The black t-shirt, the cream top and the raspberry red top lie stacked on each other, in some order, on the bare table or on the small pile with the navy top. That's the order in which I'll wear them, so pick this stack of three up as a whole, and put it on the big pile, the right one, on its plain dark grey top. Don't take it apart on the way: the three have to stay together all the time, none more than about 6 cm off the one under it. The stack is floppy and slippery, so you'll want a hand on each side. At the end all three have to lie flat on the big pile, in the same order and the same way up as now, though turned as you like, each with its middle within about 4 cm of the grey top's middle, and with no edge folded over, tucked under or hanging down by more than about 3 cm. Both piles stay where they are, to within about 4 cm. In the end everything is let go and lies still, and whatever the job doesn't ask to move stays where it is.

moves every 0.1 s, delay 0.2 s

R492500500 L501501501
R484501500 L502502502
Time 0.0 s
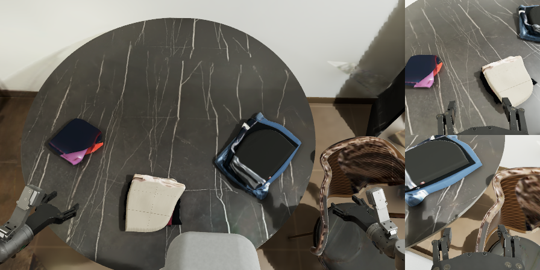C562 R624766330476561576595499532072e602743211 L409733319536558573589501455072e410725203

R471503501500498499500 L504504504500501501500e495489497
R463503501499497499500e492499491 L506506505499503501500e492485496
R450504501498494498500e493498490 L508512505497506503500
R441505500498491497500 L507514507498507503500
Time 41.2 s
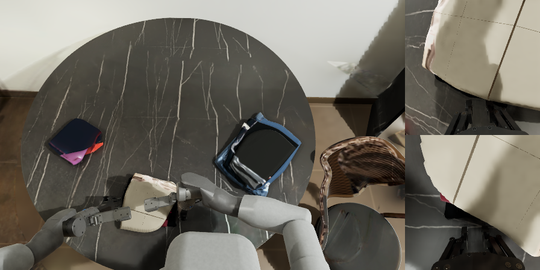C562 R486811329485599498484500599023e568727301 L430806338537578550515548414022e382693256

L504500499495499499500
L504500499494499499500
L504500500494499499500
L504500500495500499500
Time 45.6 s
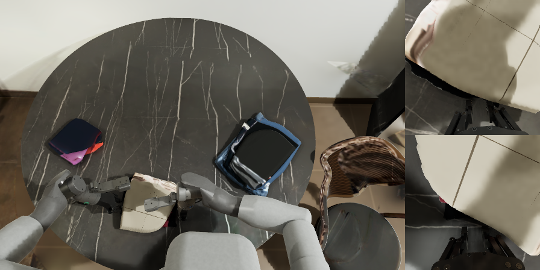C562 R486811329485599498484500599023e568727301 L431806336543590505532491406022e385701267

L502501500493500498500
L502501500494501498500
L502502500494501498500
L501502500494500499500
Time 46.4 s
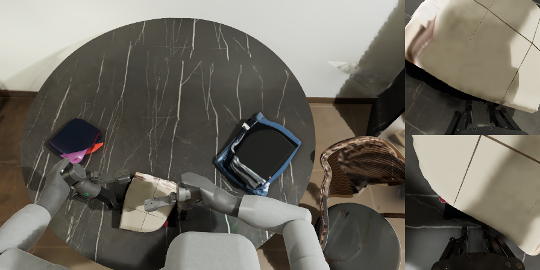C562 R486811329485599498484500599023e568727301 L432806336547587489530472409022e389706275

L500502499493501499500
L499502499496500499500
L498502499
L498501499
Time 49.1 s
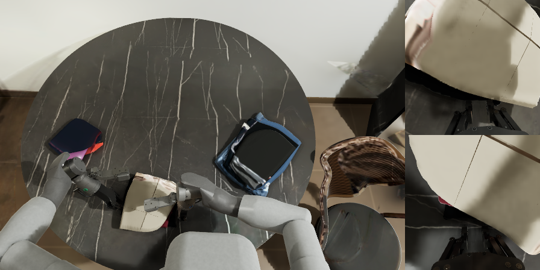C562 R486811329484599498484500599023e568727301 L432807335550584479524464410022e392709280

L500500500502505497500e502495507
L500500500501505497500e503495508
L498500501501506498500
L499500502502505498500
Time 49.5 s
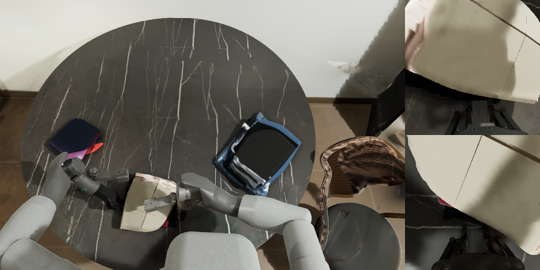C562 R486811329484599498484500599023e568727301 L432807335552583478517465408022e393709282

L499500502502505498500
L499499501502505498500
L499500501502505497500
L499500501501505497500e504496508
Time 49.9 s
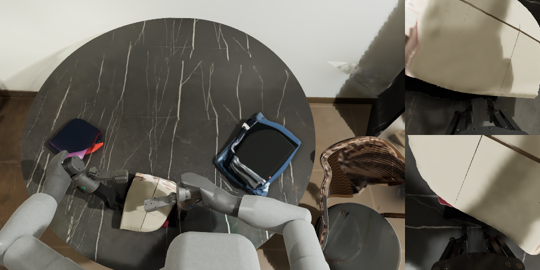C562 R486811329484599498484500599023e568727301 L432807335552582475508467406022e394708284

L500500501501505497500e505495510
L499499502502506498500
L499499502502505498500
L499500502501505498500
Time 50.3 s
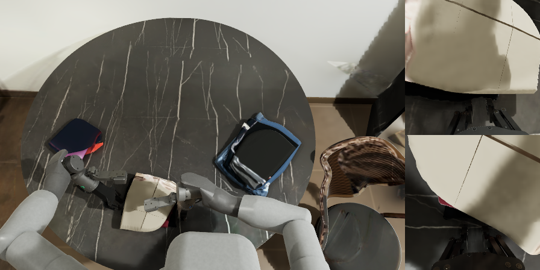C562 R486811329484599498484500599023e568727301 L432807335554580473500468405022e396708287

L500500501501503498500
hold
hold
hold
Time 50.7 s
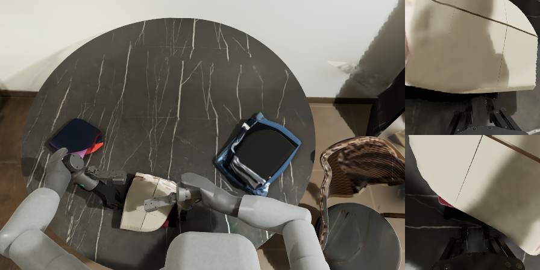C562 R486811329484599498484500599023e568727301 L432807336554579471494469405022e397708288

hold
L499499501502502500500
L499499501504503500500
L499499501505504499500
L499498501505504499500
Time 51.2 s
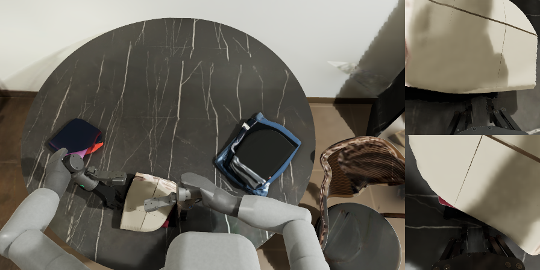C562 R486811329484599498484500599023e568727301 L431807336554579471492471405022e396708288

L499499501505504500500
L499499501505504500500e497489500
L499498501505504499500e497489501
L498498500505504500500
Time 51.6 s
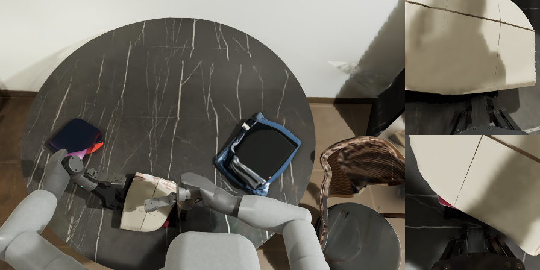C562 R486811329484599498484500599023e568727301 L431807336553581474488477404022e395707286

L498499500505504500500
L499499500505504499500
L499499500505504499500
L499499500505504499500
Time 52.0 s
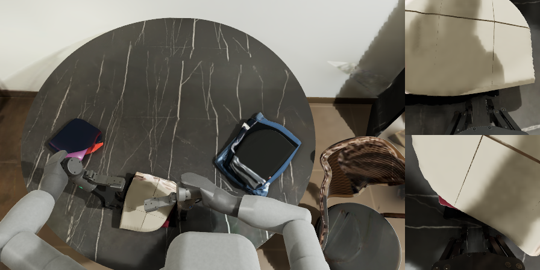C562 R486811329484599498484500599023e568727301 L431806336553582477482485403022e394704285

L499499500505505499500
L499499500505505499500e499493500
L500499500503502499500e500493502
hold
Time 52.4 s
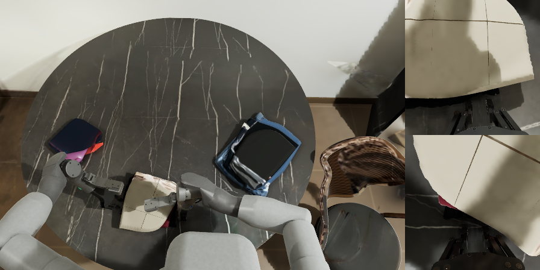C562 R486811329484599498484500599023e568727301 L431806336553583480476492403022e393703284

hold
hold
hold
L500500500502501499500
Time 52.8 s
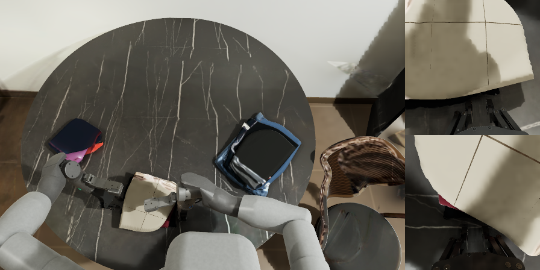C562 R486811329484599498484500599023e568727301 L431805336553583481475493403022e392701284

L500500500505501499500
L500501500506500499500
L500500499506500498500
L500501499506501498500
L500501499506501498500
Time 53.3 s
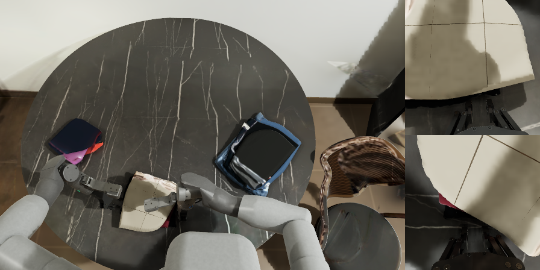C562 R486811329485599498484500599023e568727301 L431805337554583486474500403022e391701282

L501500499505501497500
L501500499505501497500
L501501499506500498500
L501501499506500498500
